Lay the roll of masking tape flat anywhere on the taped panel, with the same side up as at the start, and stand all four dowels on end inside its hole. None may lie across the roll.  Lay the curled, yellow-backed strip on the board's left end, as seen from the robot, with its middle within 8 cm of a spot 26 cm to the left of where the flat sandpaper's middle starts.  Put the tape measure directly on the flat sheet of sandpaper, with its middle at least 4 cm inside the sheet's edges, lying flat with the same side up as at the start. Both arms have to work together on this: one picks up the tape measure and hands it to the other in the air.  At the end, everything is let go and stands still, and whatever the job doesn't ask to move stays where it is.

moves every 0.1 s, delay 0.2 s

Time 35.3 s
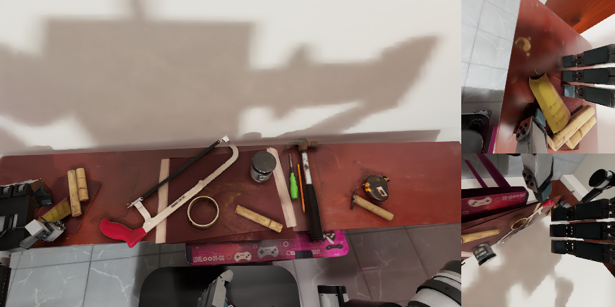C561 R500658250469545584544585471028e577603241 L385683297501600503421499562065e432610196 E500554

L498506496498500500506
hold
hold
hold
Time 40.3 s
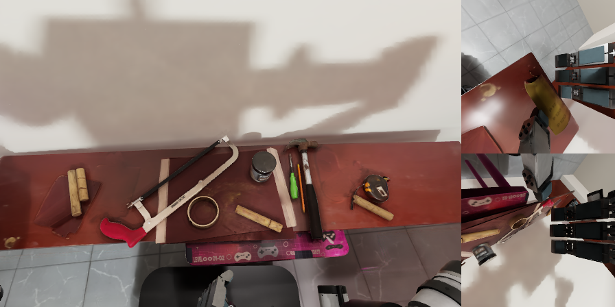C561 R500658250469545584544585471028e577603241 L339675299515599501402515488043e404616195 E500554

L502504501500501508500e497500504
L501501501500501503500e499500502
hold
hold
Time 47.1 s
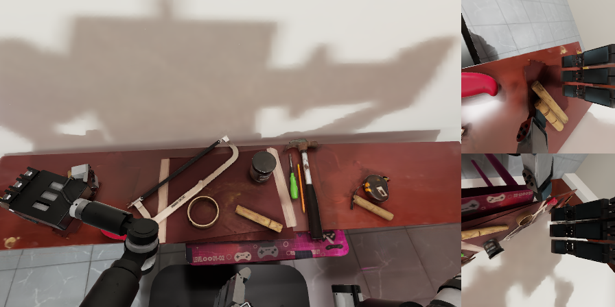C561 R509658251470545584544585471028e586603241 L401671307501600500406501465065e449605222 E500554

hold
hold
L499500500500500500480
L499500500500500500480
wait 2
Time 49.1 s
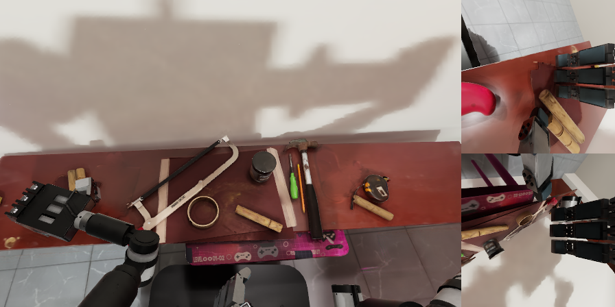C561 R509658251470545584544585471028e586603241 L399683302500600501407500463044e446606225 E500554

L499502498
L500501498
L500501498
L499501499
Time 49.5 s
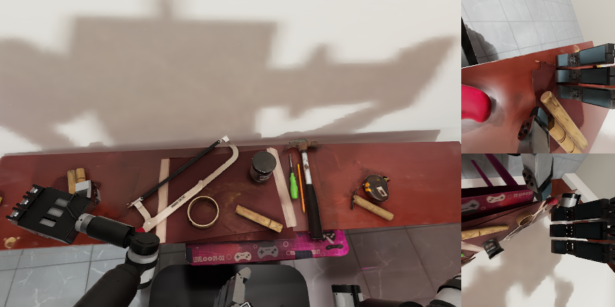C561 R509658251470545584544585471028e586603241 L398684302500600502407501462044e445606227 E500554

L499502498
L500502498
L500501498
hold
L499501499
L499501499
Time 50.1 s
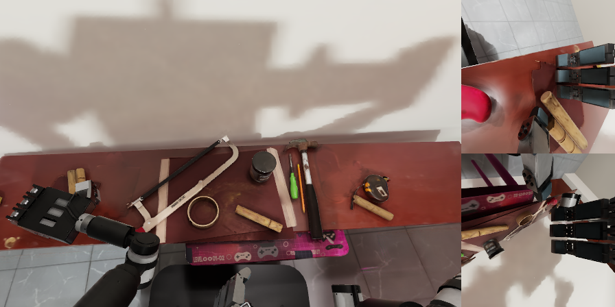C561 R509658251470545584544585471028e586603241 L398684302500600502407501462044e445606227 E500554

L500502498
L500501498
L499501498
L499502498499500500492
L500501498499500500492
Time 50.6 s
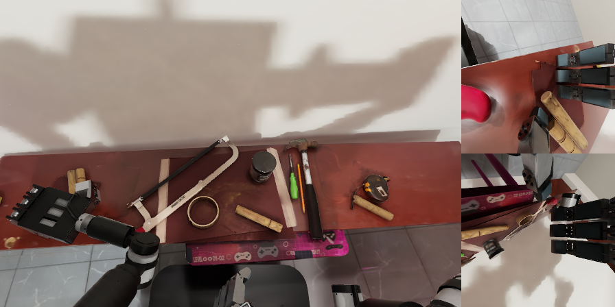C561 R509658251470545584544585471028e586603241 L398684302500600502407501462044e445606227 E500554

L500501498500500500484
L499501499500499500484
L499501500500499500490
L500500500500500500488
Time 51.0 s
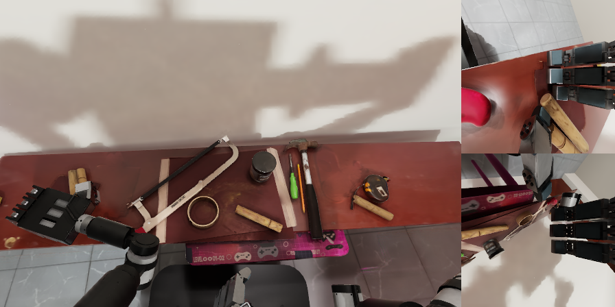C561 R509658251470545584544585471028e586603241 L398684301500600501407500462019e445607227 E500554

hold
L499500499500500500496
hold
hold
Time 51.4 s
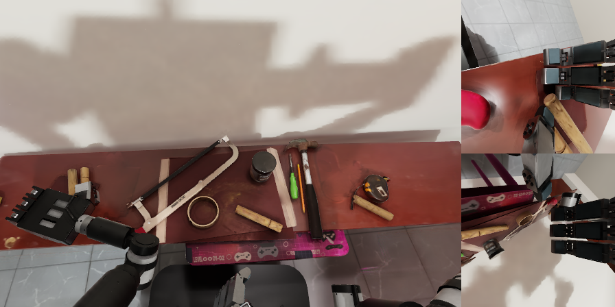C561 R509658251470545584544585471028e586603241 L398685301500600500408500462000e445607227 E500554

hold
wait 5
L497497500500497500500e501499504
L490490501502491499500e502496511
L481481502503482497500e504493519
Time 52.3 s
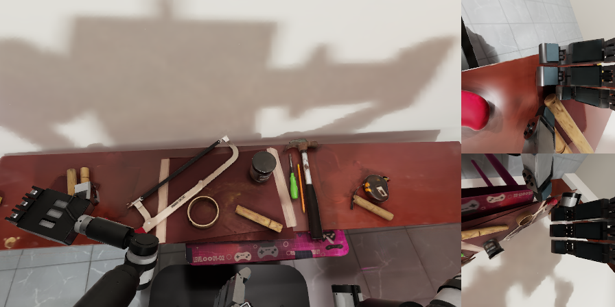C561 R509658251470545584544585471028e586603241 L398685301500600500408500462000e445606228 E500554

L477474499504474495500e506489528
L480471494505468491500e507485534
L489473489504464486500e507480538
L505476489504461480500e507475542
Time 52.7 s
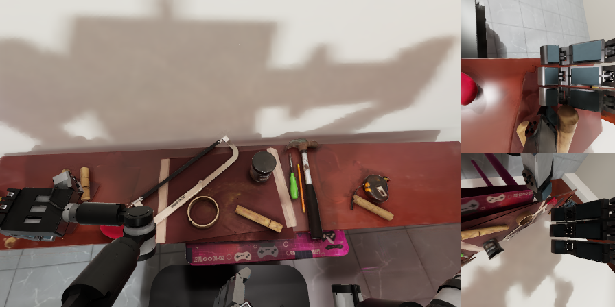C561 R509658251470545584544585471028e586603241 L390677300506600504423507437000e447603237 E500554

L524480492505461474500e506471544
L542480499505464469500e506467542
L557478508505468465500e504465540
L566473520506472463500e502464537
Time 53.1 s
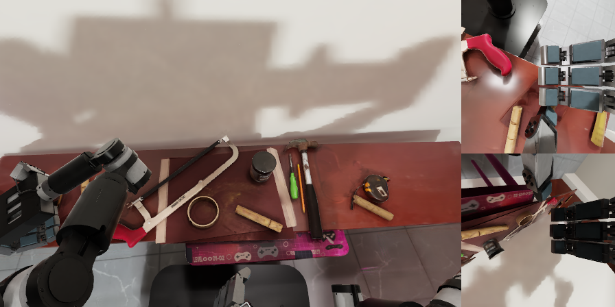C561 R509658251470545584544585471028e586603241 L397666296535591522481529406000e449590256 E500554

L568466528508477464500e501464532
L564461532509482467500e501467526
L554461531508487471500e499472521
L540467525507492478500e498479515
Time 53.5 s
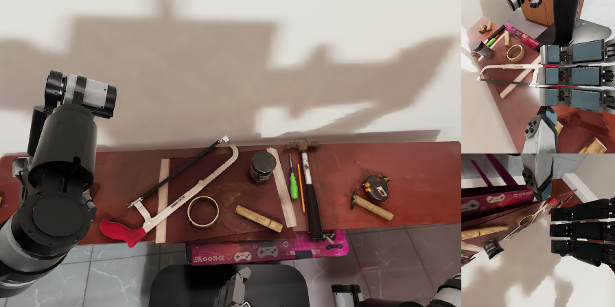C561 R509658251470545584544585471028e586603241 L421655304561566544526536410000e450578268 E500554

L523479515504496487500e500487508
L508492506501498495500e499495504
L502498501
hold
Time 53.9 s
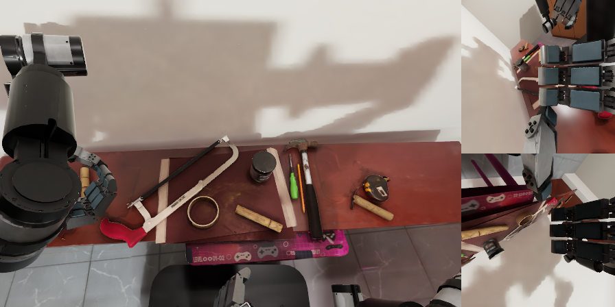C561 R509658251470545584544585471028e586603241 L435643313571544556545533417000e450570274 E500554

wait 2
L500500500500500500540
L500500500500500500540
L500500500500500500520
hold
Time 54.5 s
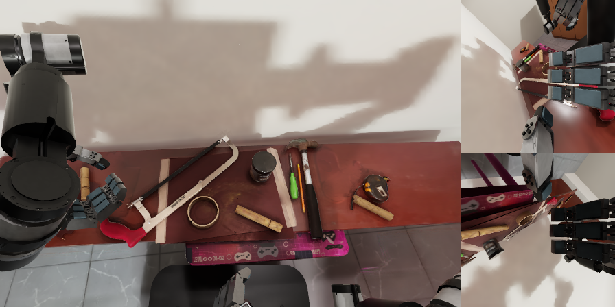C561 R509658251470545584544585471028e586603241 L435643313571543556545533417033e450570274 E500554

hold
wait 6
L493505498500501503500e501504497
L475519492500502511500e501513491
L451534484500505521500e501525483
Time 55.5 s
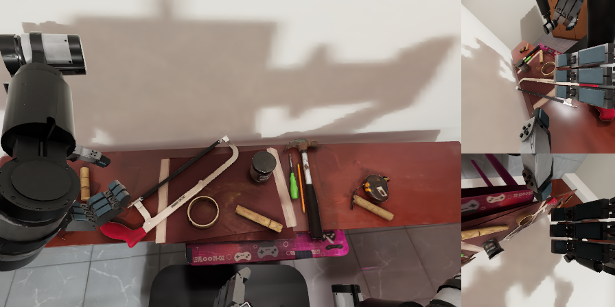C561 R509658251470545584544585471028e586603241 L435644312571544555545533417043e450572272 E500554

L428542477500510530500e499536474
L412541474499515536500e497543465
L404532475499520540500e495547457
L405519482499527541500e493547448
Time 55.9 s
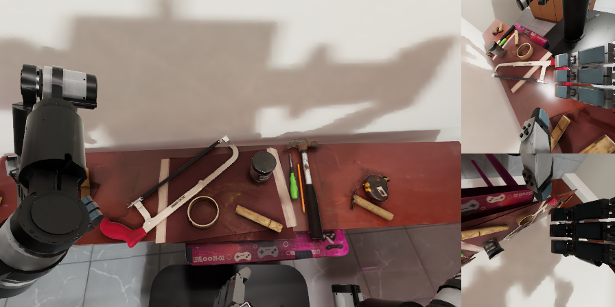C561 R509658251470545584544585471028e586603241 L412657305557566549523544413043e449582265 E500554

L417507491499534539500e490545440
L437500501497538535500e488541435
L461499508495541531500e485534433
L486502511493542525500e484526433
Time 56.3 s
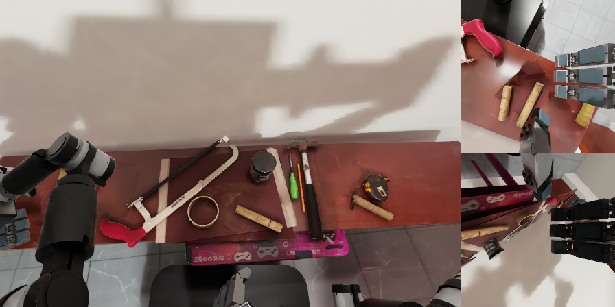C561 R509658251470545584544585471028e586603241 L375664300527591530460539417043e446600243 E500554

L508509509490541519500e484519436
L521516505490537514500e485512443
L526519500490531510500e487506453
L524517495491523507500e489503465
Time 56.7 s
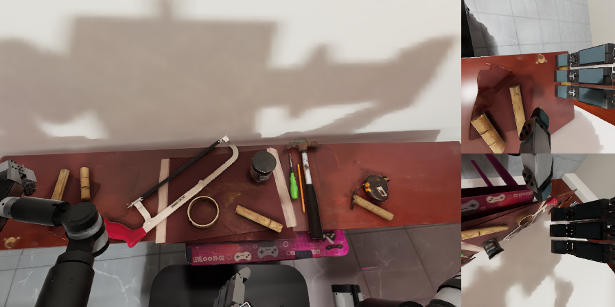C561 R509658251470545584544585471028e586603241 L371666304507599511412511454043e440610218 E500554

L516511496495513503500e493501479
L507505498498505501500e498500492
hold
hold
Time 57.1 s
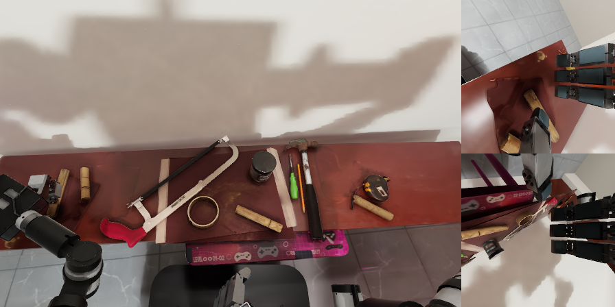C561 R509658251470545584544585471028e586603241 L379672303500600499402500481043e437612204 E500554

hold
hold
L502508500500502500500e495502498
L507527500501508500500e482505495
L509541496500513500500e473507492
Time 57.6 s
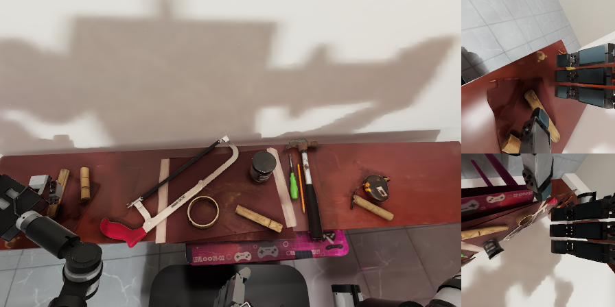C561 R509658251470545584544585471028e586603241 L380673303500600500402500482043e435612203 E500554

L506535492498511501500e476506493
L501515495499505501500e489503497
L499503498
L500502500
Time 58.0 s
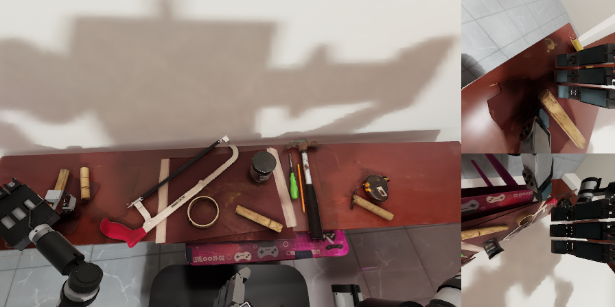C561 R509658251470545584544585471028e586603241 L383684303500600501400500496043e429614201 E500554

L500501500
hold
hold
hold
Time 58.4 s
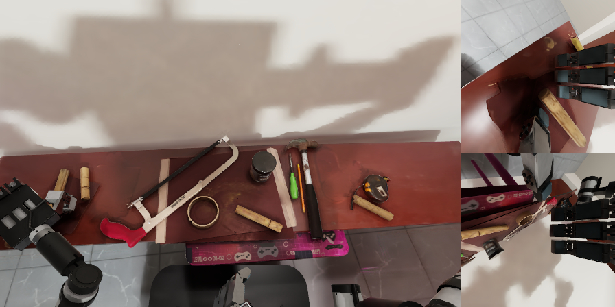C561 R509658251470545584544585471028e586603241 L383684303500600501400500496043e428614201 E500554

hold
hold
hold
hold
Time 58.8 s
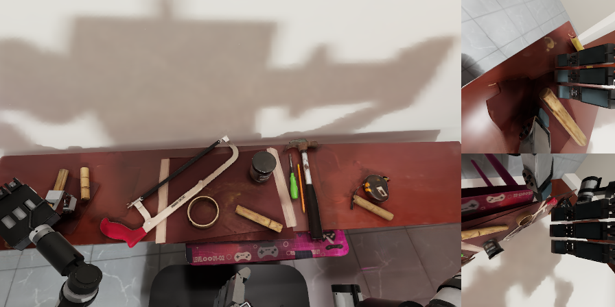C561 R509658251470545584544585471028e586603241 L383684303500600501400500496043e428614201 E500554

hold
hold
L500501499499500500492
L500501499499500500492
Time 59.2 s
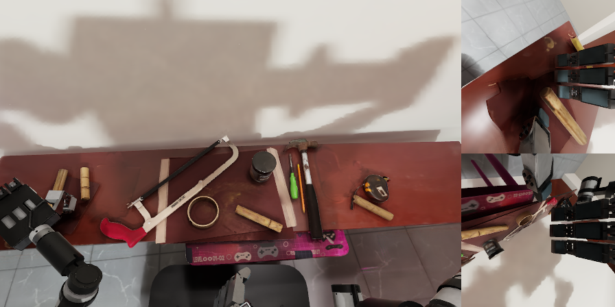C561 R509658251470545584544585471028e586603241 L383684303500600501400500496043e428614201 E500554

L500501499500500500484
L500500500500500500484
L500500500500499500490
L500500500500500500488
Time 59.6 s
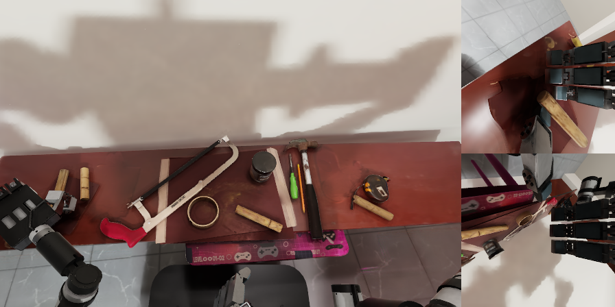C561 R509658251470545584544585471028e586603241 L383685302500600500400500496019e428614201 E500554

hold
L500500500500500500496
hold
hold
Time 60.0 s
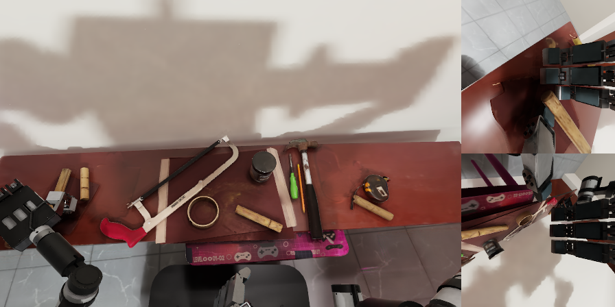C561 R509658251470545584544585471028e586603241 L383685302500600500400500496002e428614201 E500554

hold
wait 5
L500495500e502499498
L500483500e505498491
L500474500e506496486
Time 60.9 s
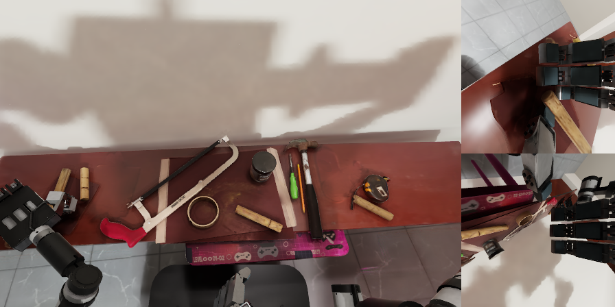C561 R509658251470545584544585471028e586603241 L383684302500600500400500496000e428614200 E500554

L500478499e505497488
L500491499e503498494
hold
hold
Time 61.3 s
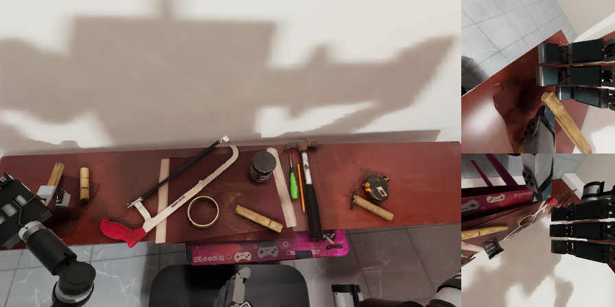C561 R509658251470545584544585471028e586603241 L382676302500600500400500496000e430613197 E500554

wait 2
L498497502501498499500e501500503
L491488509505492498500e505501513
L483478515509484496500e510501527
L479470519512476493500e514500540
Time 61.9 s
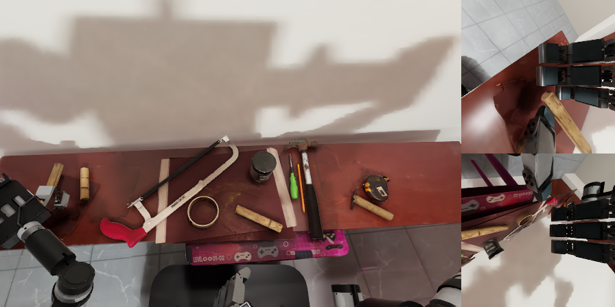C561 R509658251470545584544585471028e586603241 L381675302501600501400501493000e431613198 E500554

L479469518513470489500e517497551
L484472514513466484500e518492559
L495478510512464479500e519485563
L512485509509464474500e520478567
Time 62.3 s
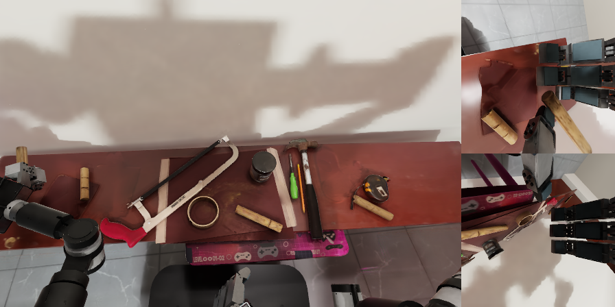C561 R509658251470545584544585471028e586603241 L372662309511597522414520453000e437610219 E500554

L532489510506466469500e518471567
L551489515505470465500e516465564
L566485520503475463500e514461558
L574477523502481464500e511459551
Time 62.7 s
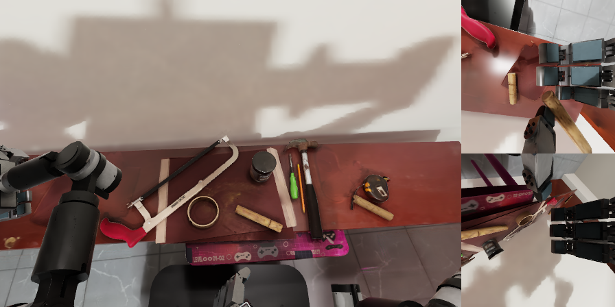C561 R509658251470545584544585471028e586603241 L380658312531586540455550426000e444602242 E500554

L574470524501487466500e509460542
L566468522501492471500e506465534
L551471517501495478500e503473523
L530481510500498487500e501484514
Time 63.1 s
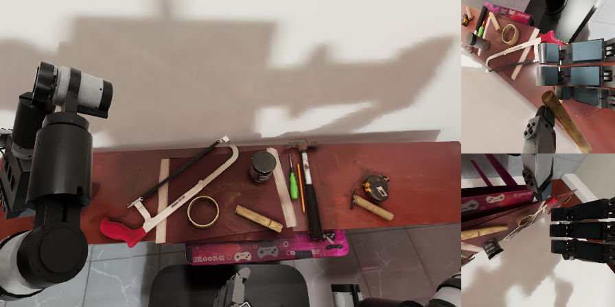C561 R509658251470545584544585471028e586603241 L412646323560560554507562422000e448586262 E500554

L511492504500499495500e500493506
L502499501
hold
hold
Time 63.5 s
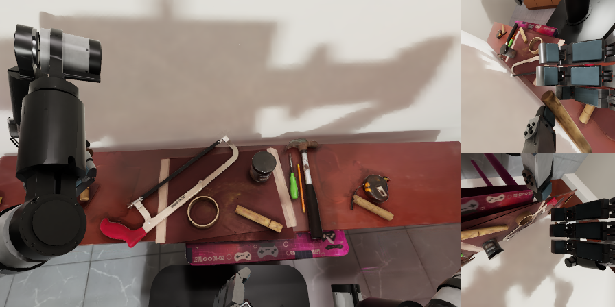C561 R509658251470545584544585471028e586603241 L420641325565552555516561423000e449580267 E500554

hold
L514506496498500495500e502497501
L553518484492499481500e508491502
L600524469486498464500e514485502
L634512458482497454500e518480501
L642490456481496452500e519479501
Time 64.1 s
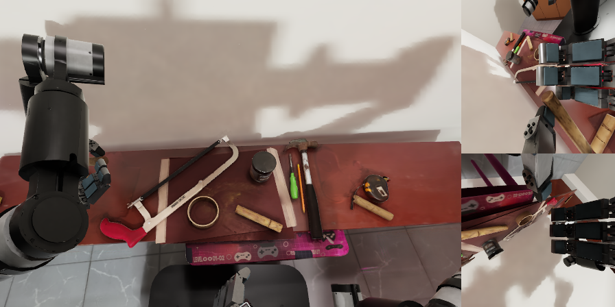C561 R509658251470545584544585471028e586603241 L435647320573543552528551419000e451578267 E500554

L622472462484497458500e516482500
L577473476490498473500e510489499
L531487491496499489500e504495500
L506497499
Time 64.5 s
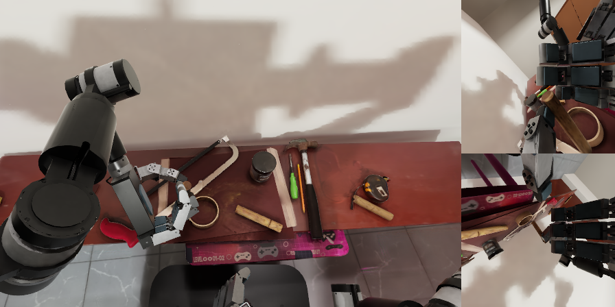C561 R509658251470545584544585471028e586603241 L487642305586504550550505414000e457570268 E500554

hold
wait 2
L501506501e497501502
L504519503499500502500e490503506
L505528504499500503500e485505509
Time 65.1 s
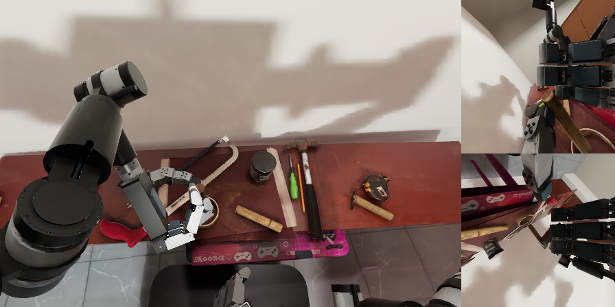C561 R509658251470545584544585471028e586603241 L492641303586500550550500414000e457570268 E500554

L504522503e488504507
L501510502e494502504
L500502501
hold
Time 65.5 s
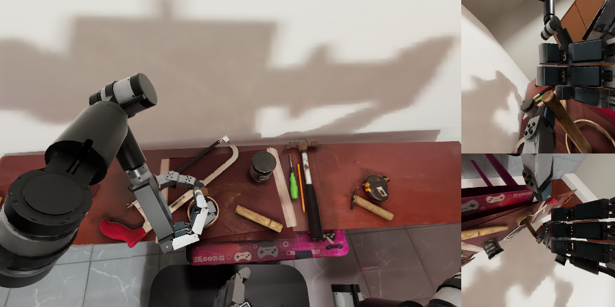C561 R509658251470545584544585471028e586603241 L494649304586503551551500414000e454571270 E500554

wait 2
L500502502e496499504
L500507508e486498511
L499511512e478497516
L498508510e481497514
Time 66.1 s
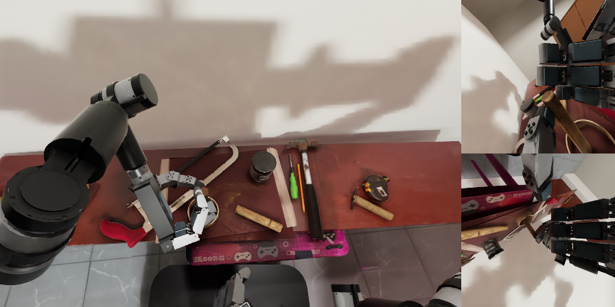C561 R509658251470545584544585471028e586603241 L494650305586503550550500414000e452570272 E500554

L498503505e492498506
hold
hold
hold
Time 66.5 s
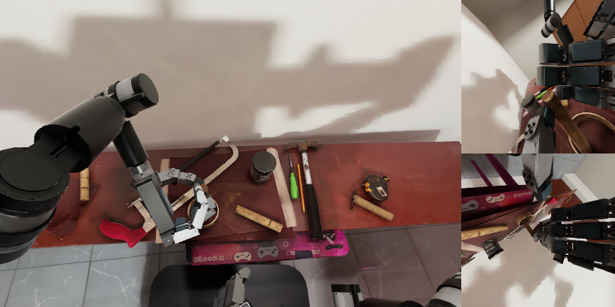C561 R509658251470545584544585471028e586603241 L493653308586503550550500414000e446570276 E500554

hold
L500500500500500500540
L500500500500500500540
L500500500500500500520
hold
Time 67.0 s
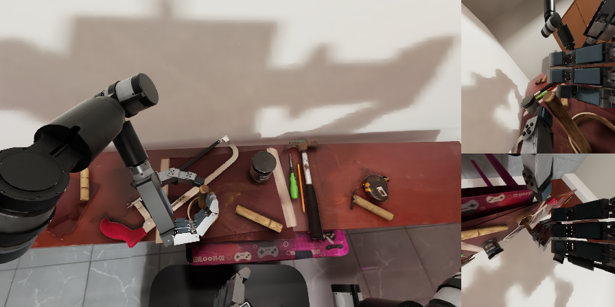C561 R509658251470545584544585471028e586603241 L493653308586503550550500414033e446570276 E500554

hold
hold
hold
hold
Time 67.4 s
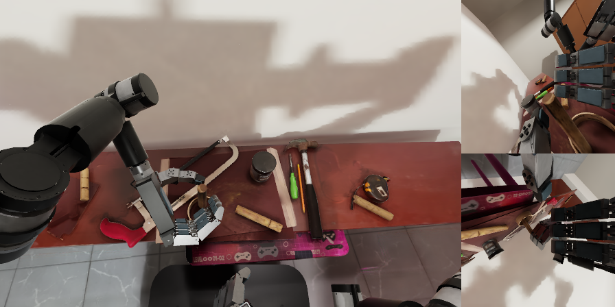C561 R509658251470545584544585471028e586603241 L493653308586503550550500414044e446570276 E500554

hold
hold
hold
hold
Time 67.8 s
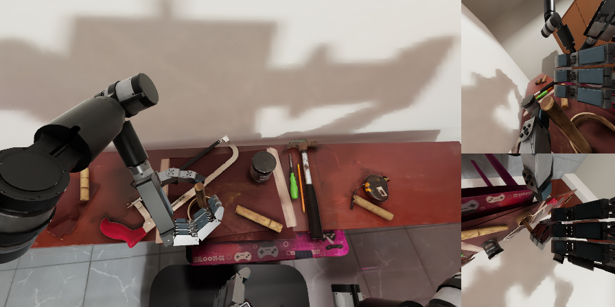C561 R509658251470545584544585471028e586603241 L493653308586503550550500414044e447570276 E500554

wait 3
L497499500e502501498
L490497498e506504494
L483494495e510507490
L479492491e512508488
L480492490e511507489
L487495491e507505492
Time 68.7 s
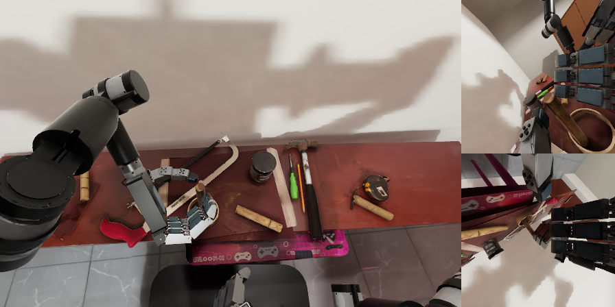C561 R509658251470545584544585471028e586603241 L488650308586502551551501414044e448571274 E500554

L495498496e503502496
hold
hold
hold
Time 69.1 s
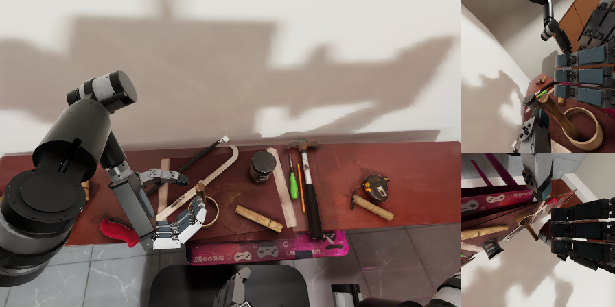C561 R509658251470545584544585471028e586603241 L484649306586502551551501414044e451573271 E500554

hold
L495504497501503504500e501500499
L478513493502510514500e503501497
L458521492505518525500e504503495
L443520497508522532500e505504492
L438513506509523534500e505504492
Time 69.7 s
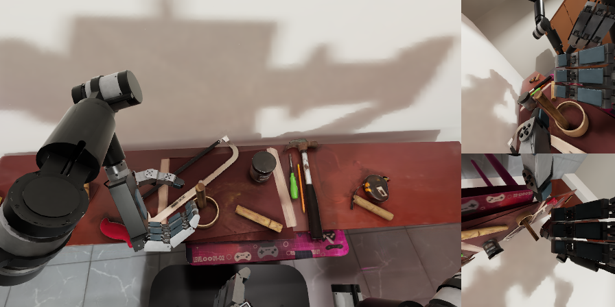C561 R509658251470545584544585471028e586603241 L478652303590513542541509409044e452573270 E500554

L446504512508520530500e503503494
L464498511506512519500e502502496
L486498505503505507500e502501497
L498500501
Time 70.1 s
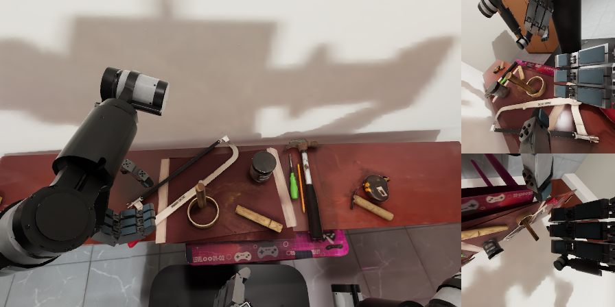C561 R509658251470545584544585471028e586603241 L453656306584551519503530405044e454575267 E500554

L500501500
hold
hold
L490505501501501504500e498504498
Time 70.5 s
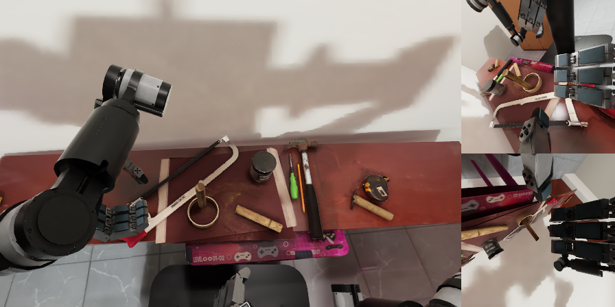C561 R509658251470545584544585471028e586603241 L452656306583553518501531405044e454576266 E500554

L463518502504504513500e494516492
L431531503507510523500e488532482
L406534505510517532500e481545472
L396527509512524538500e474552461
L403516513512531540500e468553452
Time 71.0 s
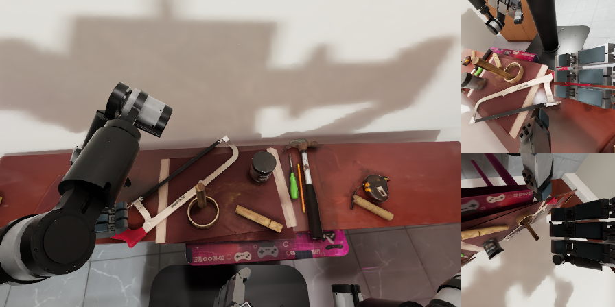C561 R509658251470545584544585471028e586603241 L428667307566574513476537410044e449587258 E500554

L425506517510538537500e464549447
L455500517507541533500e461541444
L484500514504541528500e461532446
L505503506501538521500e465523451
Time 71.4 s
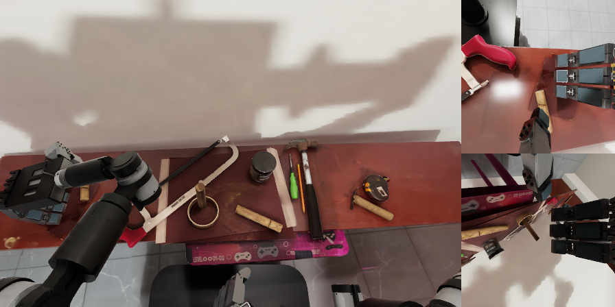C561 R509658251470545584544585471028e586603241 L396670314522597504420521443044e436606239 E500554

L515505500500530514500e472515460
L513505497499518508500e483507476
L506503498499507503500e493503491
hold
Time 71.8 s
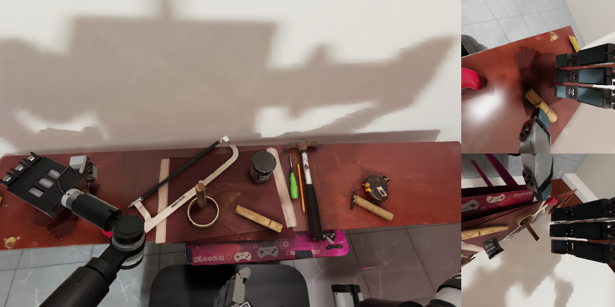C561 R509658251470545584544585471028e586603241 L399672315502600499402502480044e426613223 E500554

hold
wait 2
L500504500e501500502
L501514501e504498507
L502524500e507496513
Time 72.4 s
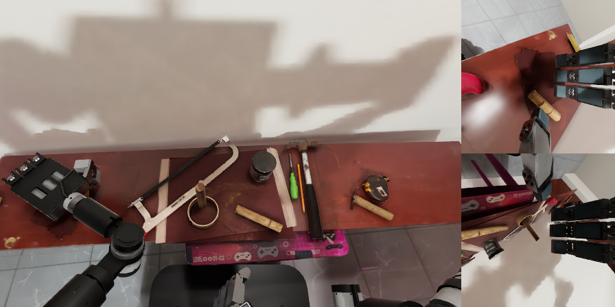C561 R509658251470545584544585471028e586603241 L400672315500600499401500484044e424614222 E500554

L502528499e509495516
L501525498e509495516
L501516498e506496511
L501506499e502499504
